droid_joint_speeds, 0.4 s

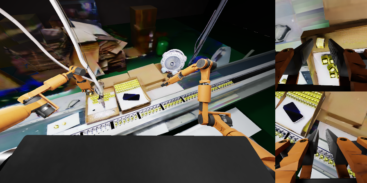R joints 142 -82 -90 -77 31 108 -40, 584 -219 339, 32 38 -87, 76 -65 0, 18. L joints -134 -69 138 -51 -42 75 -31, 622 476 154, 6 2 -100, 19 -98 -1, 38. Torso joints 22. Base. Camera 55 -2 921, 61 0 -79, 0 -100 1

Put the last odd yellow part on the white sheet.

[0.00, 0.00, 0.00, 0.00, 0.00, 0.00, 0.00, 0.74, 0.01, -0.02, 0.00, 0.04, 0.01, -0.03, 0.02, 0.47, 0.000, 0.000, 0.000, 0.000]
